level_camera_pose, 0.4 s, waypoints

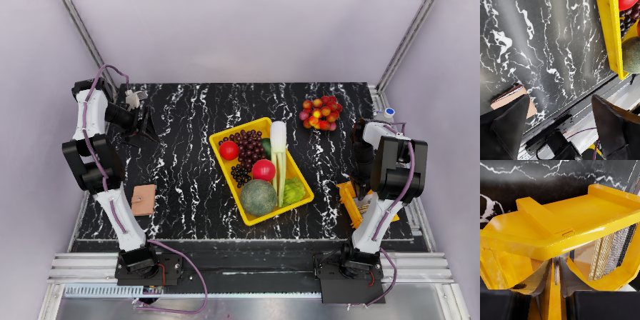R 399 920 394, 34 83 -45, 21 -53 -82, 6. L -307 802 540, 58 81 10, 81 -57 -11, 71. Camera 963, -1 86 50, 100 1 0
R600730348534583455521447418006 L423701385558581510581443489071

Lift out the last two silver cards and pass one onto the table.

R601728346538578450520440422004 L423701385558581510581442489072
